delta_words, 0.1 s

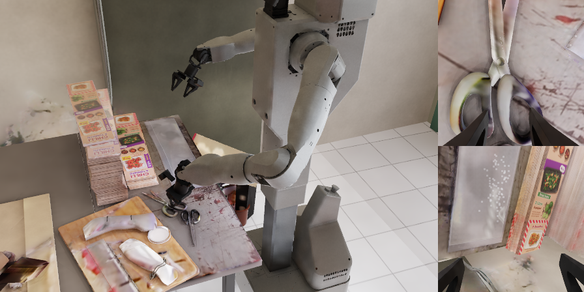R -195 1117 2104, -51 77 -39, -61 -64 -46, 89. L -175 1286 1481, -28 93 23, 61 -1 79, 39. Base. Head 3 57. Camera 1321, 0 56 83, 100 0 0

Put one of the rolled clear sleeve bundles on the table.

R right 0 tipaway 0 L left 3 up 36 near 18 ccw 3 open 10 B500500500
